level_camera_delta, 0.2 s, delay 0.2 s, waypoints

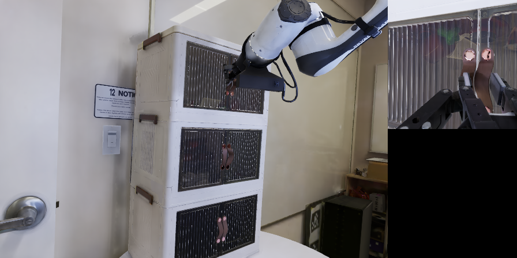R 129 -140 828, -20 31 93, -98 0 -21, 30. Camera 540, 0 3 100, 100 -5 0

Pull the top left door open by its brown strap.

R525500485501503499501
